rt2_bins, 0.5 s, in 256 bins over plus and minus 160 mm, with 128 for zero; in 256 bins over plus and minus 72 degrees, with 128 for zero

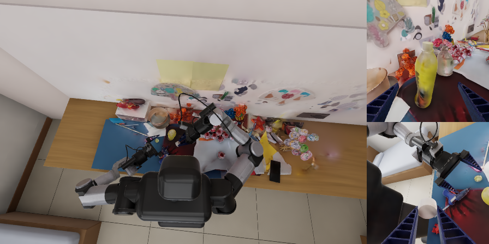R 268 -4 309, -40 76 -52, 84 8 -53, 31. L 316 119 145, 65 -75 -9, -76 -65 -2, 103. Camera 66 -43 1244, 34 2 -94, 2 -100 -1

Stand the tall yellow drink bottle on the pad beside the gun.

0 129 139 128 120 115 133 255 130 132 123 130 130 129 0
